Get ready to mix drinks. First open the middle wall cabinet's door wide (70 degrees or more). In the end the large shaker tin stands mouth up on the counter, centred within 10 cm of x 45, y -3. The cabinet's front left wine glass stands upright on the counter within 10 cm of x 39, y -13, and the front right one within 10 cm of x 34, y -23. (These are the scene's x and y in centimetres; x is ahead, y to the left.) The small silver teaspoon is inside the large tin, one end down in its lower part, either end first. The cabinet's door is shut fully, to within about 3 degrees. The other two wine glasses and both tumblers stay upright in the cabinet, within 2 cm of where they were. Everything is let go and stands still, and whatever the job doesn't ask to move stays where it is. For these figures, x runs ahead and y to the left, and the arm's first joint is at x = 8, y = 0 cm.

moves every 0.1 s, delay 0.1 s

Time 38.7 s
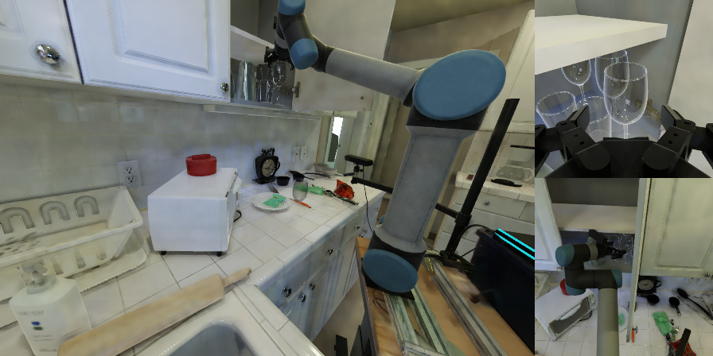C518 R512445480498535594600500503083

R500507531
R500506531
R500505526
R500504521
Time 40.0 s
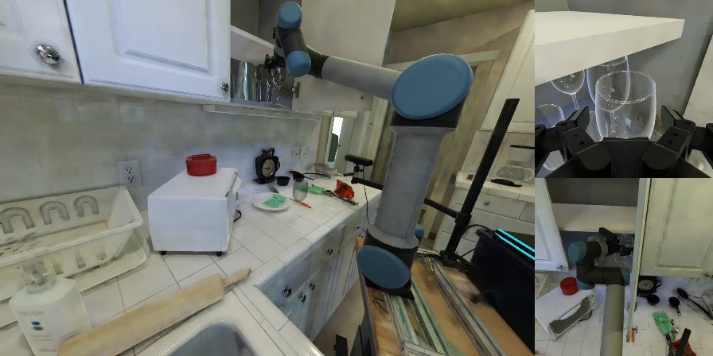C518 R512447492498535594600500503083

R500500499501500500460
R500500499501500500460
hold
R500500499500500500460
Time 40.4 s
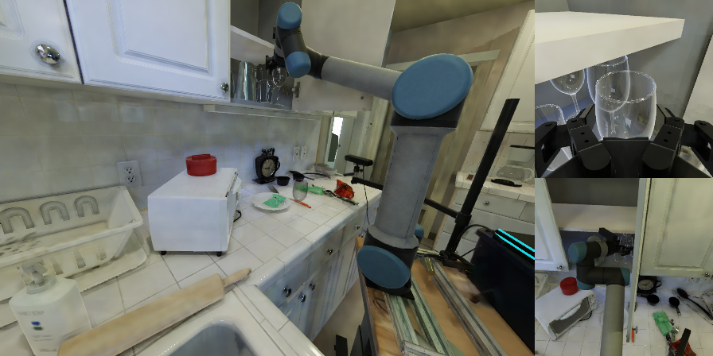C518 R512447492498534594600500503066

R500500499500500500460
R500500500500500500460
R500500500500500500460
hold
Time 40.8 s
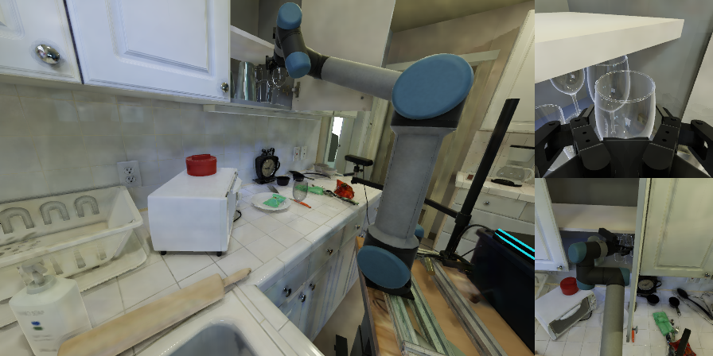C518 R512447492498534594600500503063

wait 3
R501495499
R501491497
R509489484
R516489471
R524490456
R531492444
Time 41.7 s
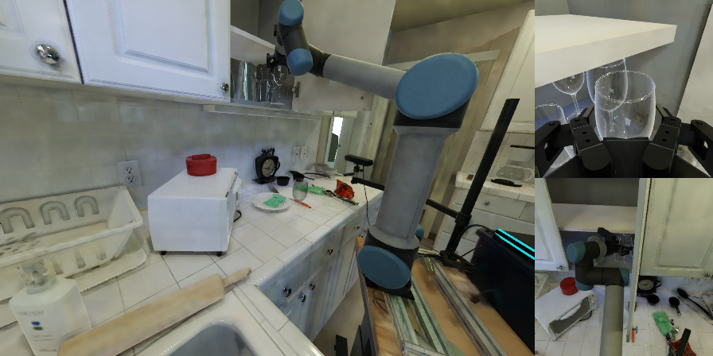C518 R514446489498534594600500503063

R535498438
R537504435
R533524443500502500490
R529542453500503500490
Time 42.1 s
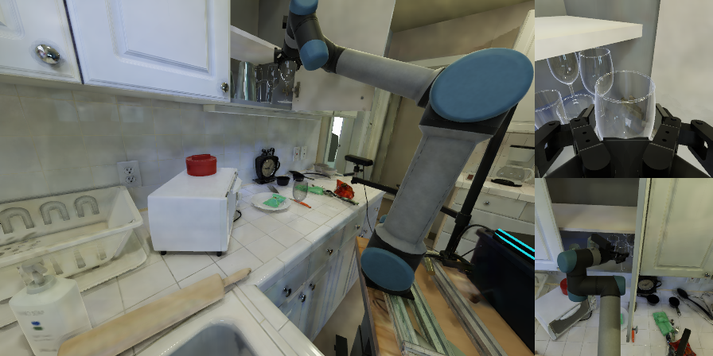C518 R521445475498534594600500503063

R521562468500505500490
R515577481500506500490
R510586490500507500490
R507592496500507500490
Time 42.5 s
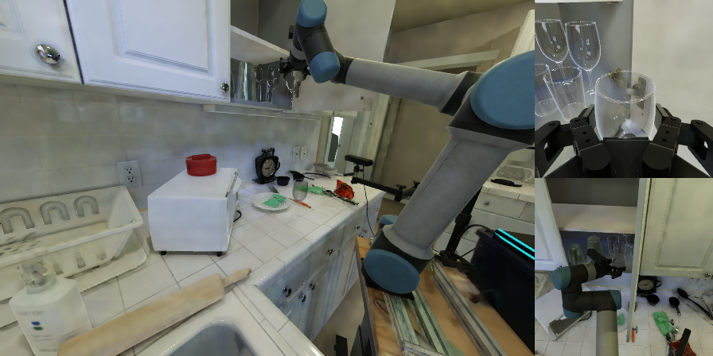C518 R527458466501534594600500499063

R505594499500507500490
R505595500500507500490
R506595500500507500490
R508596500500507500490
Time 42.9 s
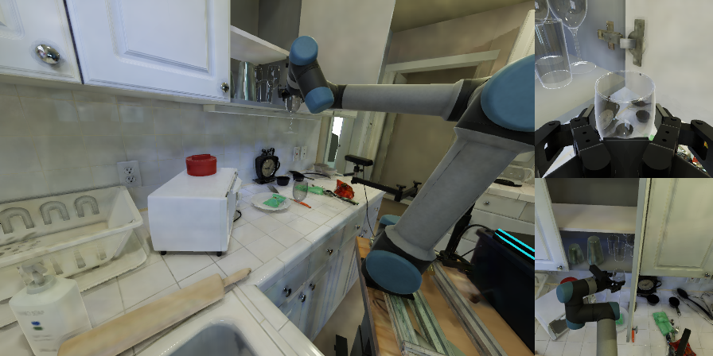C518 R528480466506535594600499493063

R514595500500508500490
R521594500500508500490
R532590499500509500490
R541586498500509500490
